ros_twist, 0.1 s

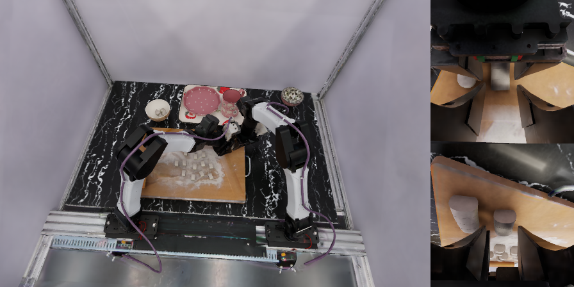R 366 -82 44, -6 14 -99, -92 -39 0, 45. L 351 -57 48, 29 -76 -58, -93 -37 2, 45. Camera -162 1 934, 51 0 -86, 4 -100 2

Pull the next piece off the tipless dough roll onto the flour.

right_twist: {linear: {x: 0.000, y: 0.000, z: 0.000}, angular: {x: 0.00, y: 0.00, z: 0.00}}
right_gripper: {position: 0.045}
left_twist: {linear: {x: -0.001, y: -0.002, z: -0.004}, angular: {x: 0.01, y: 0.02, z: 0.01}}
left_gripper: {position: 0.044}
